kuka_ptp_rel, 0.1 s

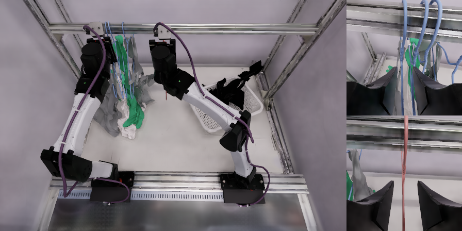R joints 54 118 128 -11 52 -1, 434 58 433, 100 3 -1, 3 -100 2, 41. L joints -11 76 84 -9 -21 -1, 431 291 439, 98 18 -3, 18 -98 0, 27. Camera -178 4 957, 50 2 -87, 2 -100 -1

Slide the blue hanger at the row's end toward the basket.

R: PTP_REL {A1 -0.58, A2 1.32, A3 1.61, A4 -0.25, A5 -0.62, A6 0.00}
R: GRIP(39.6)
L: PTP_REL {A1 0.20, A2 0.59, A3 0.28, A4 0.47, A5 0.16, A6 0.00}
L: GRIP(25.6)
